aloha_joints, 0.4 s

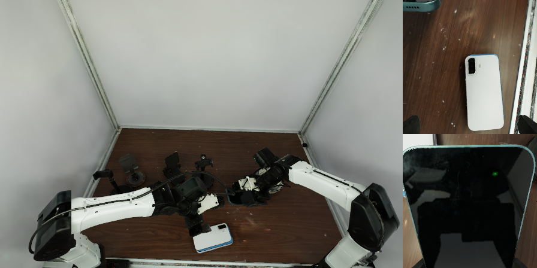R joints 33 98 73 -52 -26 -64, 253 -142 118, -9 47 -88, 98 18 0, 71. L joints -64 91 68 -35 10 10, 153 28 146, 7 -54 -84, -97 -23 6, 88. Camera -124 49 876, 69 0 -72, 3 -100 2
[-1.109, 1.586, 1.180, -0.607, 0.177, 0.166, 0.99, 0.585, 1.718, 1.268, -0.912, -0.460, -1.118, 0.80]

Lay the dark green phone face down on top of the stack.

[-0.991, 1.400, 0.935, -0.163, 0.420, 0.227, 1.00, 0.601, 1.511, 0.965, -0.393, -0.774, -0.821, 0.64]
